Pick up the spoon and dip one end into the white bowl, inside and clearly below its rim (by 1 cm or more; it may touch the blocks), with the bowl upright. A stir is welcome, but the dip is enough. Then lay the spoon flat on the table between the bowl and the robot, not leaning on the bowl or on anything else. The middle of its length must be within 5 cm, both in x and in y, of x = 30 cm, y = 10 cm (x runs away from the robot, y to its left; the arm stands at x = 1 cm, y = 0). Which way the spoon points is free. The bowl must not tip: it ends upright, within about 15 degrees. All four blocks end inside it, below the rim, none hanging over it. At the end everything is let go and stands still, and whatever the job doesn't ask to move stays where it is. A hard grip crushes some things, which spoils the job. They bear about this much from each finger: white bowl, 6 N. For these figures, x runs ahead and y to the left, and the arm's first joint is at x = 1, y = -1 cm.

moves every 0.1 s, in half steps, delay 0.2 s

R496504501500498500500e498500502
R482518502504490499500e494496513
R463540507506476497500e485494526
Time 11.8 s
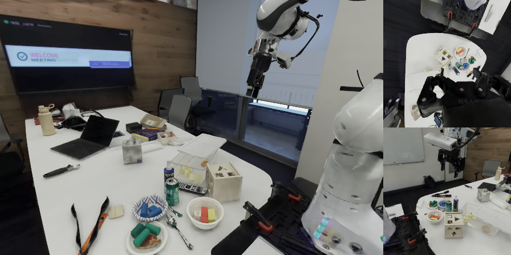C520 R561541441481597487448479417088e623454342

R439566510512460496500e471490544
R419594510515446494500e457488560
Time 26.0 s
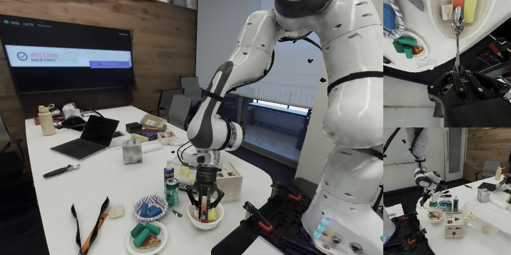C520 R512629370493589454599500485018e569469389

R528458500539540489490
R530476500539540487490
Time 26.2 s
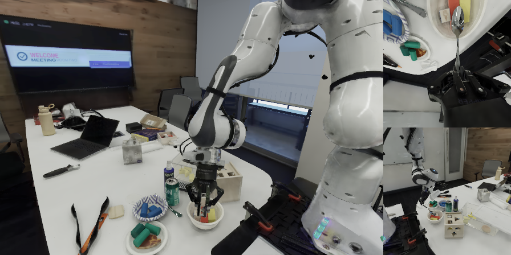C520 R511625370491592461597500476018e570466384

R530490500536542485490
R529508502536542483490
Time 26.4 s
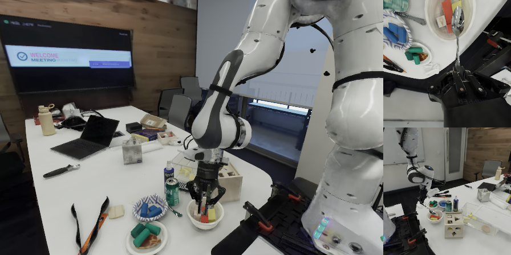C520 R512623370490595470594499466018e571463377

R527518505534542483490
R523530505532542482490
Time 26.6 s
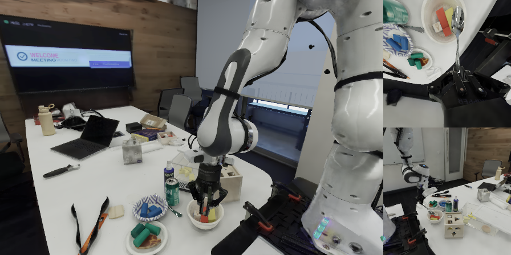C520 R513623370491598480590499456018e569461371

R519540504532542482490
R515560504532542480490
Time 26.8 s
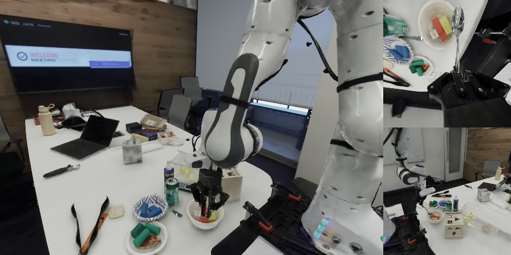C520 R515625370495599489585498447018e566462366

R511580505531540478490
R503568508524528485490
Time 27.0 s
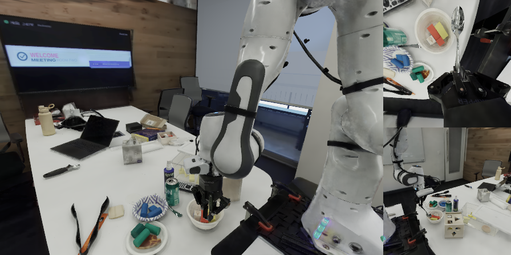C520 R517628369499600496579498438018e562463360

R496578515521518487490
R495584521517512488490
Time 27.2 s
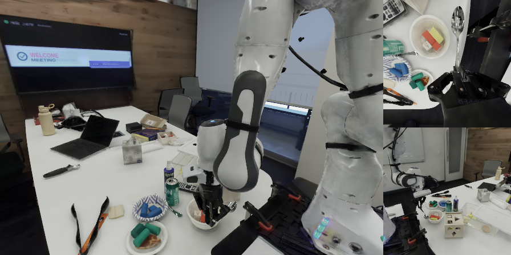C520 R518633368505600502572498431018e556466353

R495592523517512488490
R493574521513508490490
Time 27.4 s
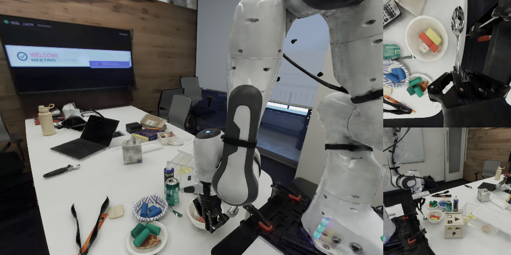C520 R519638367509599506569498428018e550471348

R492570517513506492490
R490564515511504494490
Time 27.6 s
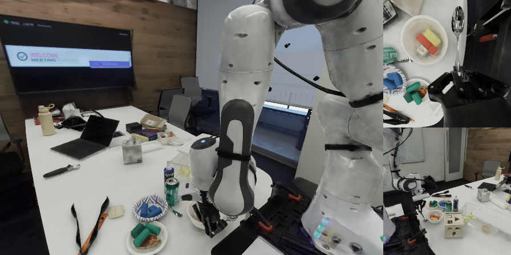C520 R519644368512599509568498426018e545476346

R490556515510502497490
R490548513508502499490
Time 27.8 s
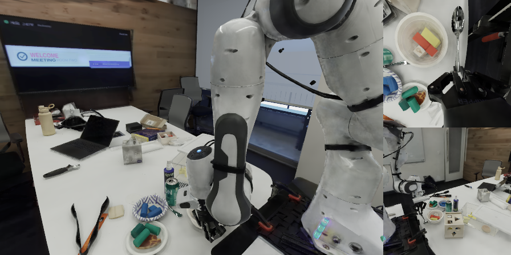C520 R519650369515598511567498426018e540481344

R492540513506502501490
R491532509506502501490
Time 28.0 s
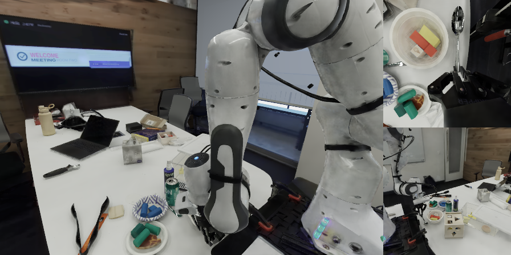C520 R519654369516598512567498426018e537485343

R493526507
R493520505
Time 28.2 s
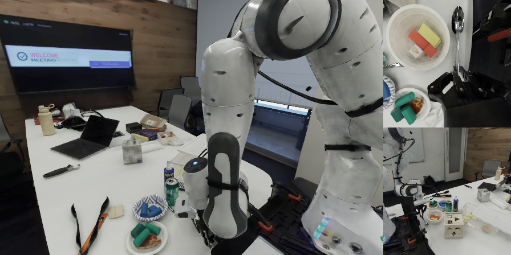C520 R519657370517598513567498426018e535488342

R491518505
R493516505
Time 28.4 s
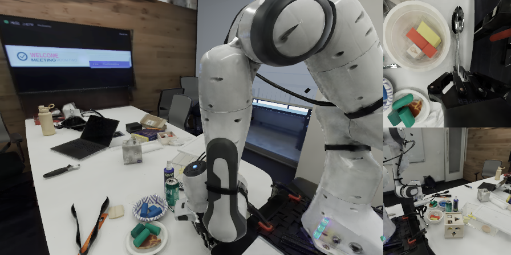C520 R519659370517598514567499426018e534491342

R493510505
R493508505
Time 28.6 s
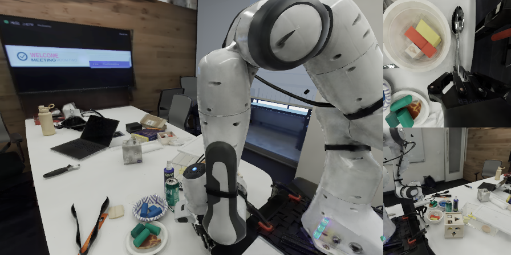C520 R519661370517597514568499426018e533492341

R493506505
R493504505
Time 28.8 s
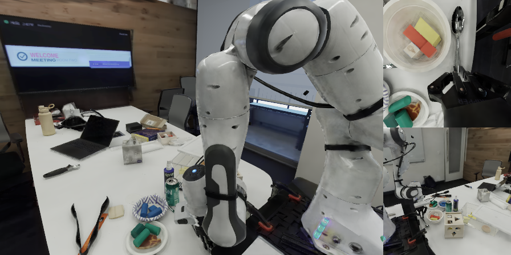C520 R519662370517597514568499426018e532493341

R495502507
R495500507
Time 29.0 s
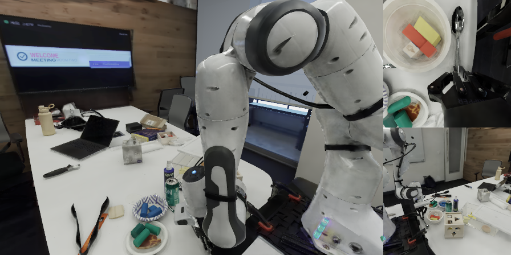C520 R519663370517597515568499426018e532494341

R495498507
R495498507
